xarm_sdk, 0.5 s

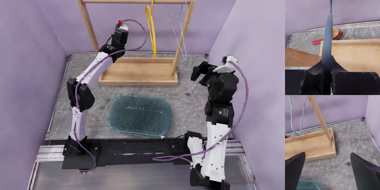R 253 -331 394, 99 -10 -11, -13 -97 -22, 87. L 551 105 283, 91 17 -38, 4 -95 -32, 6. Camera -195 -33 940, 51 -2 -86, -3 -100 1
right.set_servo_cartesian([253.5, -331.2, 393.5, -115.7, -75.6, -71.0])
right.set_gripper_position(850)
left.set_servo_cartesian([551.0, 105.2, 283.3, -140.0, -59.9, -33.6])
left.set_gripper_position(58)

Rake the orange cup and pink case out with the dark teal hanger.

right.set_servo_cartesian([253.4, -331.2, 393.6, -115.6, -75.6, -71.0])
left.set_servo_cartesian([552.5, 144.7, 270.1, -131.0, -56.2, -29.9])
left.set_gripper_position(0)
